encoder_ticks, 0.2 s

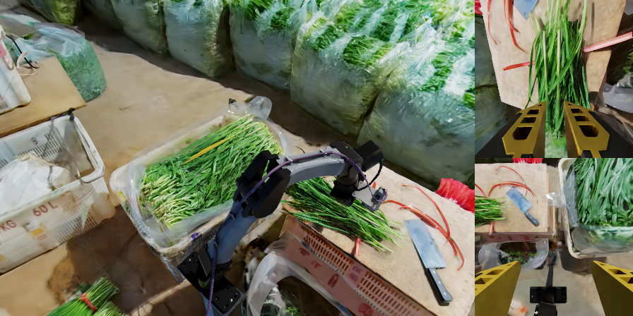R joints -12 77 99 -83 -5 -10, 277 -340 325, 47 -1 -88, 0 -100 0, 93. L joints -22 118 105 -55 1 65, 450 119 150, 35 -14 -93, -94 -7 -34, 20. Camera -205 -4 929, 51 46 -73, 67 -74 0
1917,2927,3170,1098,1987,1934,93,1802,3389,3242,1421,2054,2792,20

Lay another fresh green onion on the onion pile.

1917,2927,3170,1098,1987,1934,93,1803,3375,3241,1416,2059,2791,21
